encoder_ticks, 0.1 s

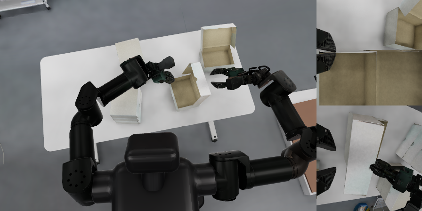R joints -23 -78 29 -95 -14 -20 53, 470 -311 207, 33 61 -72, 85 14 51, 35. L joints -74 10 -88 -64 46 38 -31, 538 -126 79, 12 -58 -81, -98 -19 -1, 2. Camera 4 -26 1320, 30 -1 -95, -7 -100 -1
1784,1160,2383,967,1891,1825,2657,35,1205,2164,1051,1319,2574,2485,1699,2

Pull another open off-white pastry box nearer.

1784,1160,2383,967,1891,1825,2657,34,1215,2147,1044,1350,2565,2466,1689,0
